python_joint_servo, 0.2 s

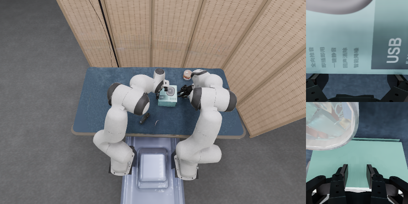R joints -2 27 -8 -121 60 120 -10, 539 -196 87, 1 71 -70, -100 -1 -2, 30. L joints -29 26 4 -119 -3 145 21, 531 2 74, -1 1 -100, -100 -2 0, 85. Camera -144 12 1230, 46 2 -89, 6 -100 1
right.servo_j([-0.038, 0.474, -0.132, -2.111, 1.039, 2.094, -0.167])
right.gripper.move(0.030)
left.servo_j([-0.514, 0.462, 0.075, -2.074, -0.045, 2.525, 0.360])
left.gripper.move(0.085)

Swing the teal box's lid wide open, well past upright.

right.servo_j([-0.002, 0.359, -0.127, -2.168, 1.002, 2.089, -0.069])
left.servo_j([-0.549, 0.476, 0.085, -2.041, -0.017, 2.496, 0.315])
